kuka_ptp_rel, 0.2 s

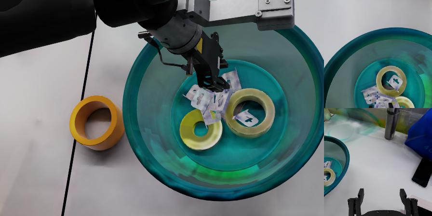R joints -25 40 57 -119 12 55 70, 365 -421 250, 75 30 -59, 39 -92 1, 70. L joints -106 2 123 -76 -81 43 -34, 428 -91 121, -1 -23 -97, -100 -3 1, 31. Camera 172 -189 724, 29 30 -91, 10 -95 -28

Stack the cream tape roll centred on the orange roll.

L: PTP_REL {A1 2.25, A2 -0.83, A3 -1.64, A4 1.78, A5 2.65, A6 0.53, A7 -0.47}
L: GRIP(32.0)
